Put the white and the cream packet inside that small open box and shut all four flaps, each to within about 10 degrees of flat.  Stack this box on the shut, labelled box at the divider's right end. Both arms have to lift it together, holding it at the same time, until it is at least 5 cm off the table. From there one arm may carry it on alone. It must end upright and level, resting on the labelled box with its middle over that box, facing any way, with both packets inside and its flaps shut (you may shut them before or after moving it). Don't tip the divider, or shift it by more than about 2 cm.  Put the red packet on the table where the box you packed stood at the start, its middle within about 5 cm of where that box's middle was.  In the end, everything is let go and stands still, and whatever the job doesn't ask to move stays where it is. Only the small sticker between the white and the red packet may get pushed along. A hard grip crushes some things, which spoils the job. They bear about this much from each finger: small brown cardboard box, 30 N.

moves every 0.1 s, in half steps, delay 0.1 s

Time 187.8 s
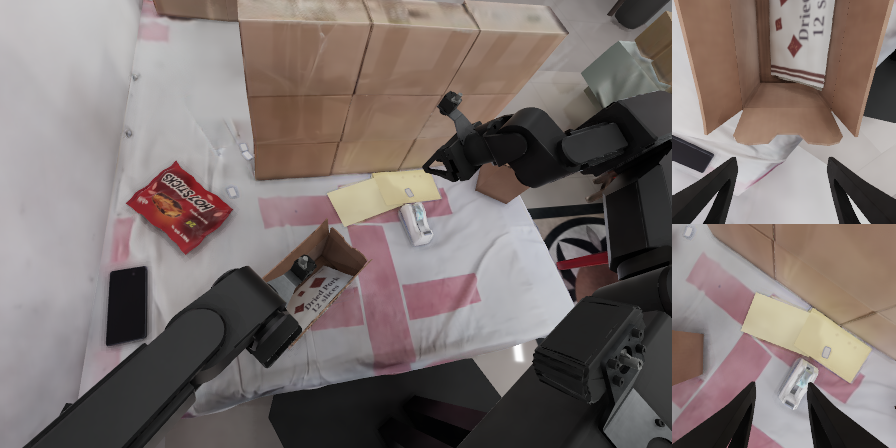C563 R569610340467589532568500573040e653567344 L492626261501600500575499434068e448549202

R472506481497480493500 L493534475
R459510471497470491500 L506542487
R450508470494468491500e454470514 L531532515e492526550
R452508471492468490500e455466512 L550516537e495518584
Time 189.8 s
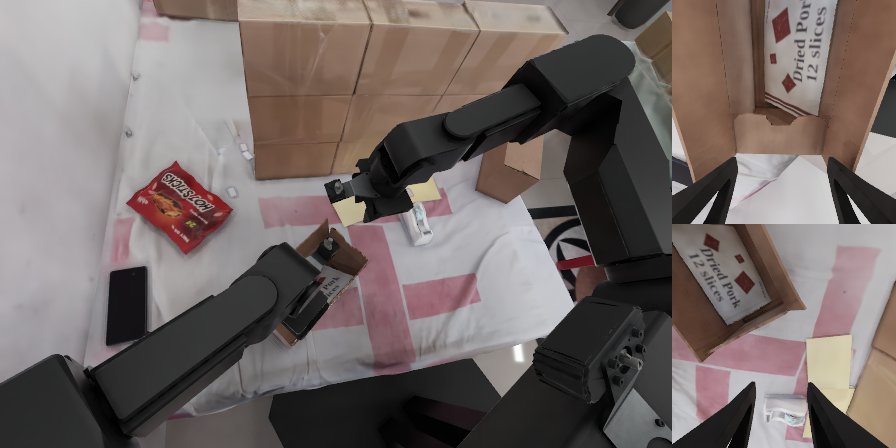C563 R534619312487599498464497593040e608554349 L504628271502600499577498437068e449553222

R448510481502472490500 L565482477498508506500
R449506482500484497500 L560492474496514499500
R457510482498486496500 L547498479500514500500
R459516481497480493500e436470472 L536504484e520478538
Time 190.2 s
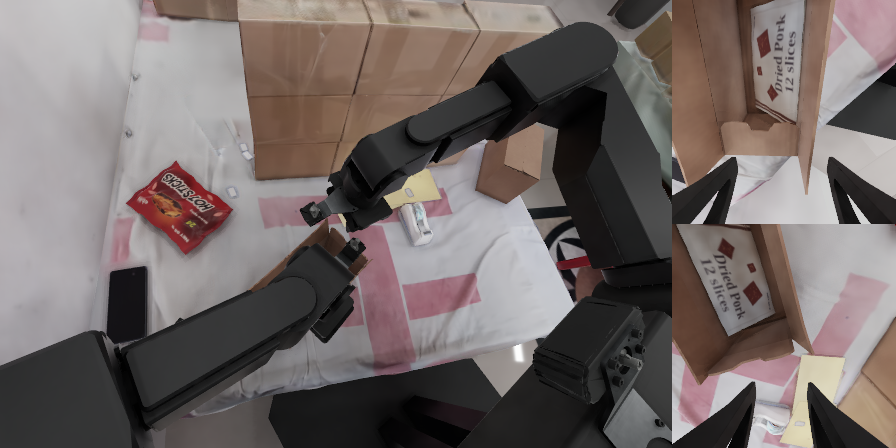C563 R526621309492600499447497585040e596550346 L512625270500600500577500436068e453547228

R454516475497482493500e430466468 L538504480497510500500e523476540
R462506481499486494500 L521500483497510505500
R465500488497490498500 L511500491499506502500
R469502485497492498500e458474473 L509500491499506502500
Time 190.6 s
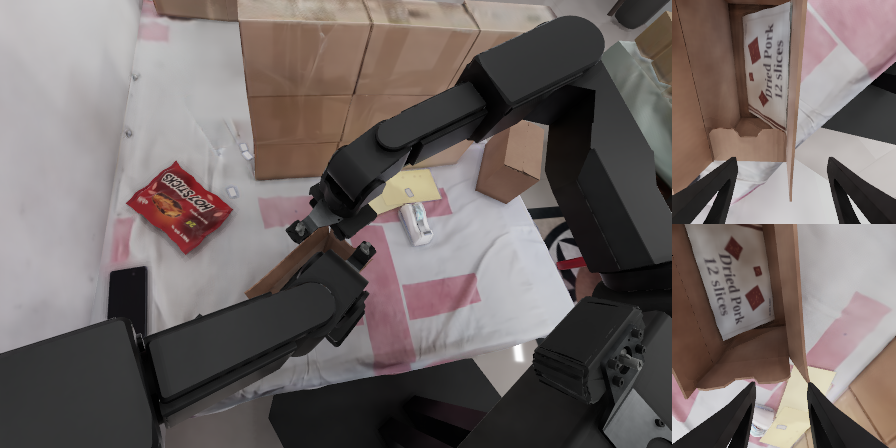C563 R520624306497600500434498575040e586548342 L516625269501600500577499436068e454545232

R471504482497492498500e457470470 L509500491499506502500
R478500487498494496500 L509500491499506502500
R478496490 L509500491499506502500
R480500486496498499500 L506500495
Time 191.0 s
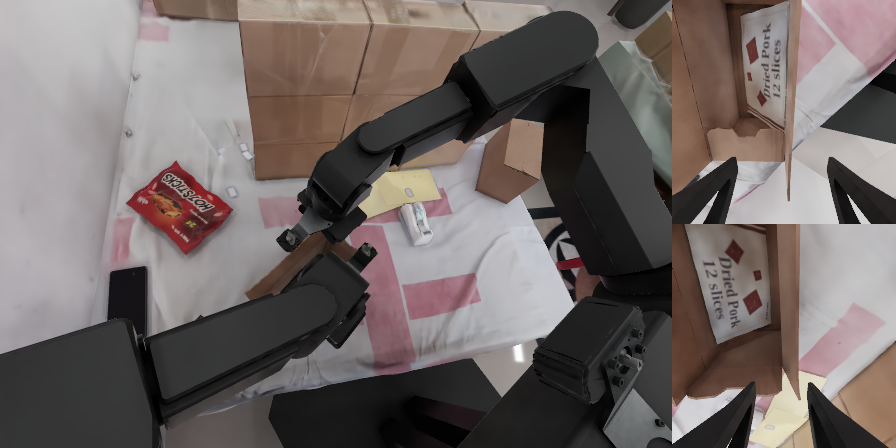C563 R517625305498600502429498570040e581546339 L516625268501600500576499435068e454545232

R480502483494496498500e470476477 L504500498
R478502482495494497500e465474473 Le507488505
R484496491 Le505488503
R487494491494504501500
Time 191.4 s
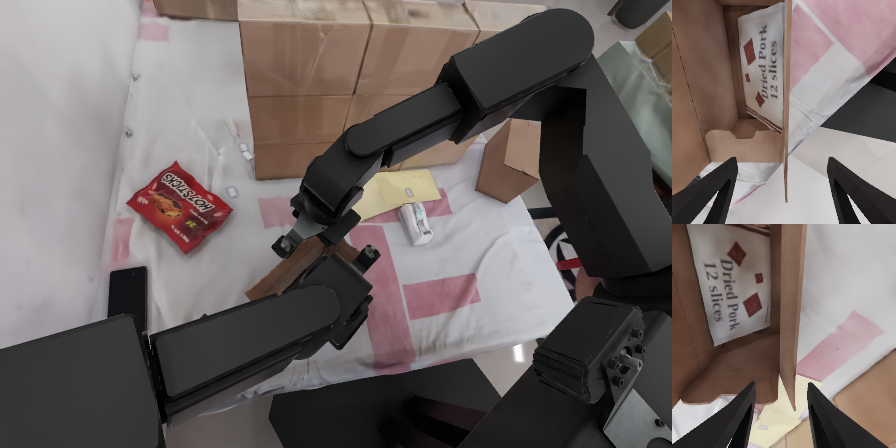C563 R515626304500600502425499566040e577545337 L517625268500600500575500434068e455544233

R491496491494504501500
R494496491494504501500
R494496491493504500500
R495496489493504500500
R492494494
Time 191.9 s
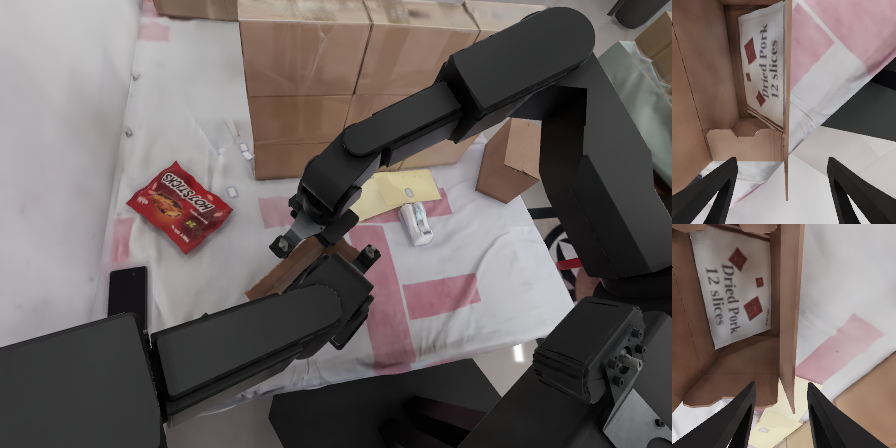C563 R514626304500600500426500567040e577544336 L517625268500600500575500434068e456543233

R495496494
hold
hold
hold
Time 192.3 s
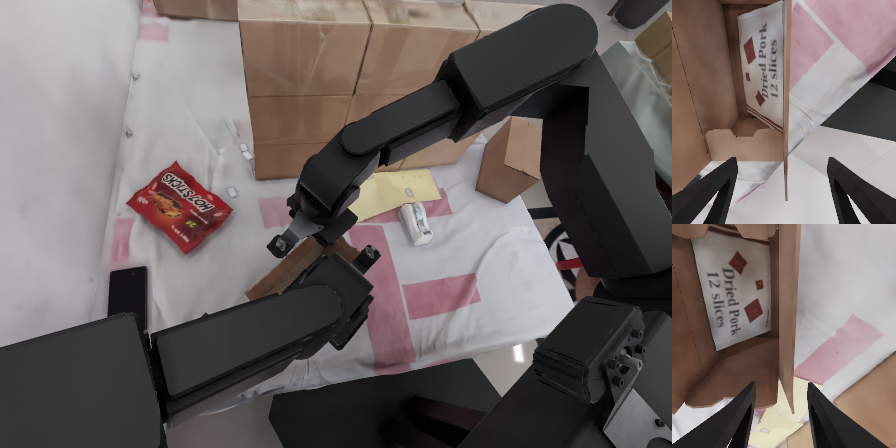C563 R514625303500600500426500567040e576543336 L517625268500600500575500434068e456543233

hold
R501510498 L504510501500500500471
R502522497500498500500 L506520502500500500471
R505546496 L507544500497502500484
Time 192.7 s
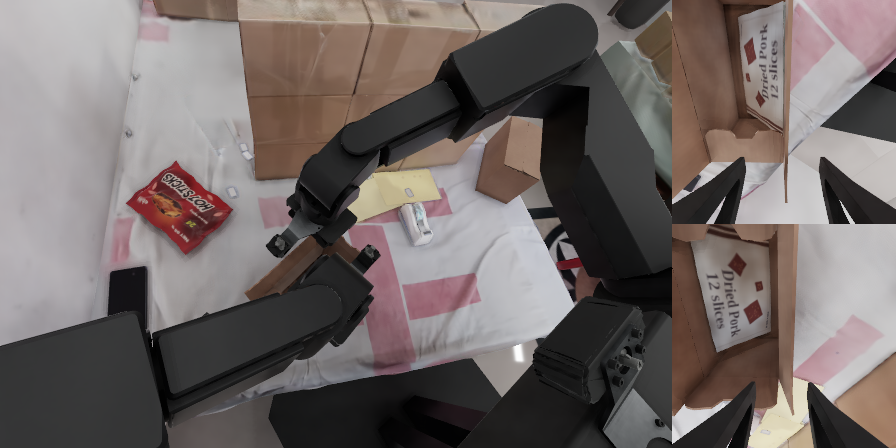C563 R513626303499600500427500568040e576544336 L517626268500600500575500434047e456544234

R506562495 L503556500
R509562491 L500554497e489562519
R503546495 L495540504e487558505
R501534498 L498534506501494498500
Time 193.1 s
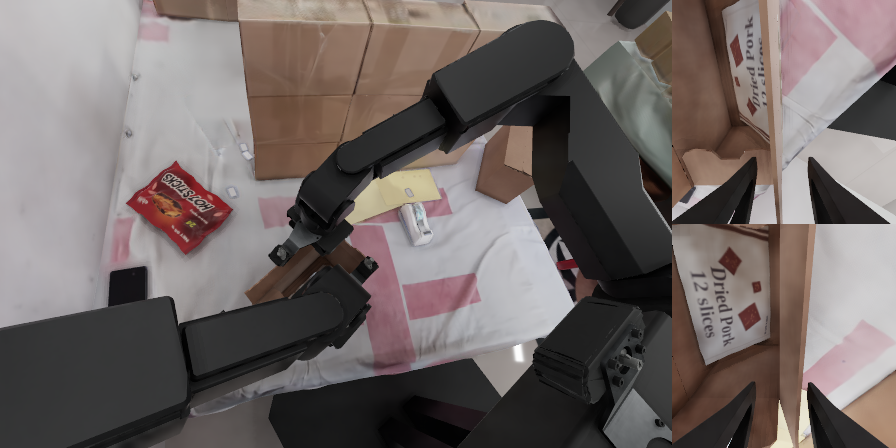C563 R514636303500600500426500567040e574550336 L519637265500600497573498431038e456552240

R503532500e499538512 L491524513504494501500
R504530498e500538510 L490520510
R502524494 L491522506e490536493
R499514502 L491520509e489538492
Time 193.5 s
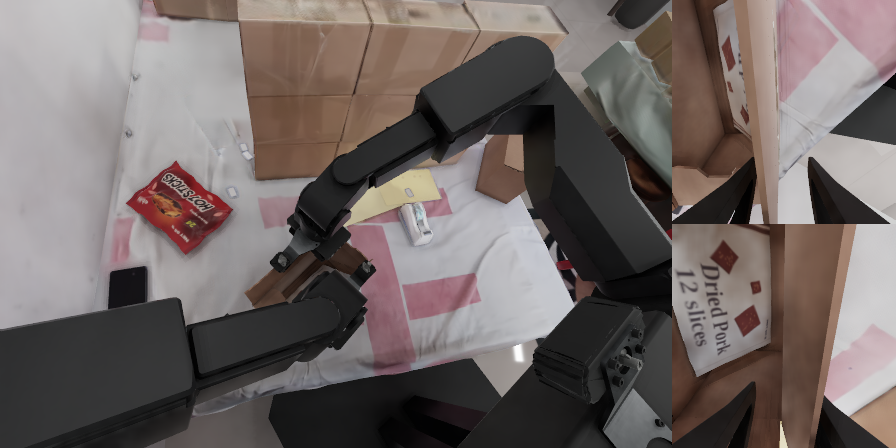C563 R515641302501600500426501567040e573554337 L519640266500600499573499432038e455557241

R498514503 L496520509501494498500
R502518501 L488514514503494500500
R501520498 L486514512502494501500
R503514500e504524508 L488510511502494501500
